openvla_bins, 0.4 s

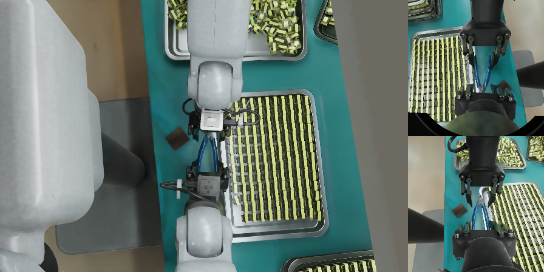R 9 63 1015, 2 -36 93, 100 3 0, 49. L 11 9 1026, -2 40 92, -100 -5 0, 51. Camera 1098, 0 -15 -99

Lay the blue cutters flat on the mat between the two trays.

128 128 128 128 128 128 70 128 128 128 129 128 128 137
